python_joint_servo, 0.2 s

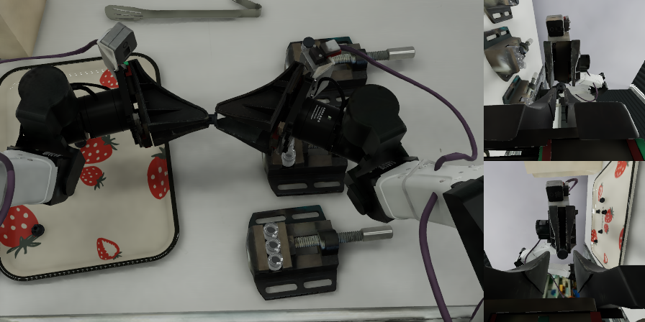R joints 27 106 42 64 -39 90, 331 12 174, 41 91 -2, -3 -1 -100, 40. L joints -15 106 42 63 60 -89, 330 49 172, 27 -96 -1, 3 -1 100, 10. Camera -5 5 857, 37 -2 -93, -1 -100 2
right.servo_j([0.464, 1.854, 0.726, 1.114, -0.676, 1.577])
right.gripper.move(0.040)
left.servo_j([-0.256, 1.857, 0.726, 1.094, 1.042, -1.552])
left.gripper.move(0.010)

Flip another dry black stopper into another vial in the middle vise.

right.servo_j([0.461, 1.858, 0.724, 1.124, -0.680, 1.577])
left.servo_j([-0.256, 1.853, 0.728, 1.095, 1.041, -1.551])
left.gripper.move(0.000)
